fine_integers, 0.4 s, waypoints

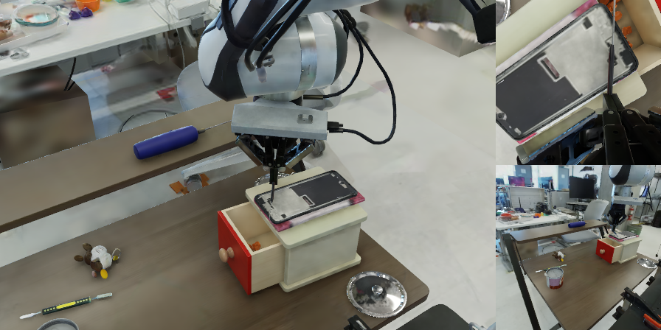R 632 -157 149, 1 1 -100, 60 80 1, 2. Camera 23 259 732, 68 -41 -60, -51 -86 0
63227,-15707,14928,9916,29763,142,245

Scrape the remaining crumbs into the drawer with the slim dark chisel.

60447,-17779,15711,15547,27283,-4,0
